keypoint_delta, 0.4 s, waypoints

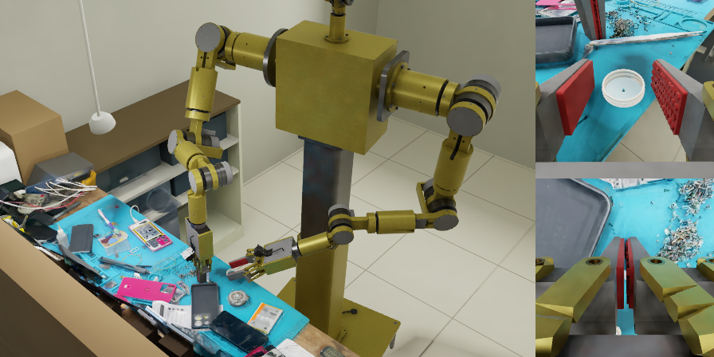R -194 1264 1332, -2 100 1, -52 -2 85, 1. L -102 1260 1360, -90 43 5, 6 0 100, 44. Base. Camera 1283, 0 56 83, 100 0 0

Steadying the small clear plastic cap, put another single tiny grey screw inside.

R504481503502500495498500503 L500500500501500504500500495 B500500500
